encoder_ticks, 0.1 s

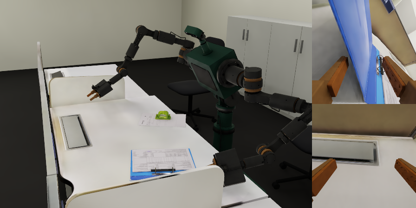R joints 46 79 92 78 -19 -31 5, 706 -352 131, 86 6 -50, 8 -100 1, 72. L joints -22 -22 42 -116 -62 -31 -50, 393 660 78, 94 -25 -23, -2 -70 71, 40. Camera 988 1673 812, -32 -88 -34, -94 35 0
2570,2943,3093,2935,1827,1698,2100,72,1803,1800,2530,732,1337,1694,1481,40

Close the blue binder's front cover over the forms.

2570,2943,3093,2935,1827,1698,2100,72,1784,1801,2531,716,1318,1713,1529,32
